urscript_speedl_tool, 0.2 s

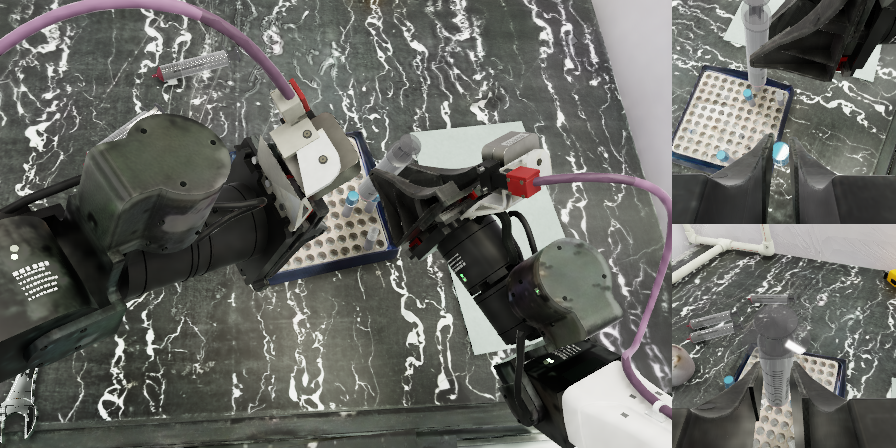R 129 505 288, -56 -5 82, 81 13 57, 21. L 50 476 219, 79 38 47, 51 1 -86, 14. Camera 703, 13 90 41, 99 -14 0

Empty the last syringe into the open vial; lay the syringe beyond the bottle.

speedl(in_tool([-0.024, -0.009, 0.173, -0.27, -0.60, 1.03]), a=5) # right
rq_move(255) # right
speedl(in_tool([0.000, 0.000, 0.000, 0.00, 0.00, 0.00]), a=5) # left
rq_move(255) # left
